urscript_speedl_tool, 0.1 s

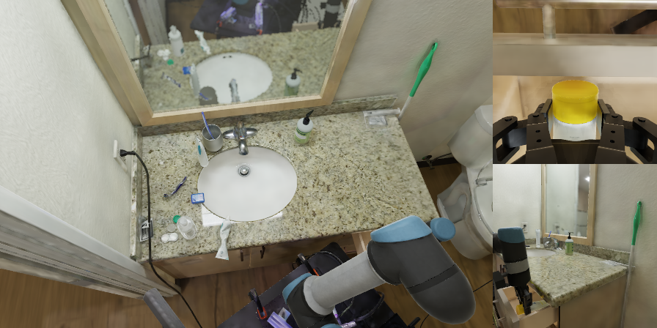R 640 1299 312, -2 99 12, -99 0 -14, 41. Camera 1213, 0 89 45, 100 0 0

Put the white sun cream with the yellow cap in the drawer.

speedl(in_tool([-0.005, 0.000, 0.050, -0.03, -0.24, 0.02]), a=5)
rq_move(237)
